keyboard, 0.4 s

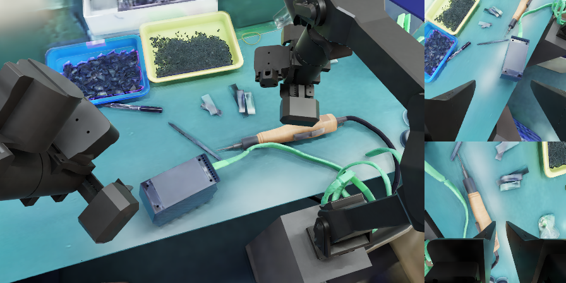R 152 552 334, -7 99 8, 8 -7 99, 15. L -143 441 140, 30 91 30, 70 0 -72, 79. Camera 683, 1 92 38, 100 -1 0

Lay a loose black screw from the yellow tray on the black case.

R> f2 s1 x2 L> a14 r16 s3 i1 q2 l1 x1
